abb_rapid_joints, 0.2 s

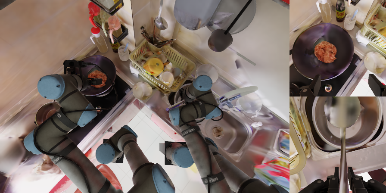R joints -70 -67 -125 -78 92 74, 341 -244 216, 0 0 -100, -81 -58 0, 20. L joints -45 -54 -109 -86 72 40, 375 294 426, 47 0 -88, 2 -100 1, 88. Camera 96 -1 1095, 29 1 -96, 4 -100 0
T_ROB_R: MoveAbsJ [-70.1,-66.8,-125.1,-78.0,91.5,74.1], vmax, fine, tool0;
T_ROB_R: g_MoveTo 19.8;
T_ROB_L: MoveAbsJ [-45.4,-54.5,-109.2,-85.9,72.3,39.5], vmax, fine, tool0;
T_ROB_L: g_MoveTo 87.6;

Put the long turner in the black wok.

T_ROB_R: MoveAbsJ [-66.8,-66.0,-116.1,-87.6,91.5,77.4], vmax, fine, tool0;
T_ROB_R: g_MoveTo 0.0;
